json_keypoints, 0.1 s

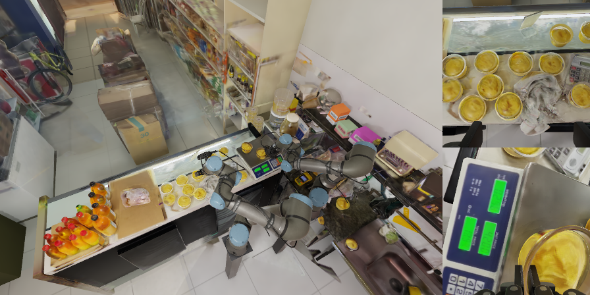R 465 -184 188, 33 15 -93, 87 33 36, 8. L 373 364 425, 48 1 -88, 1 -100 -1, 88. Camera -321 567 1529, 58 -26 -77, -41 -91 0
{"right": {"points": [425.4, -201.7, 300.2, 453.1, -188.3, 183.3, 477.7, -179.1, 193.6]}, "left": {"points": [315.6, 362.5, 529.9, 373.5, 310.0, 424.1, 372.7, 417.6, 425.0]}}

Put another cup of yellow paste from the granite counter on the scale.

{"right": {"points": [440.4, -145.1, 291.2, 467.5, -131.9, 174.2, 491.9, -122.4, 184.3]}}
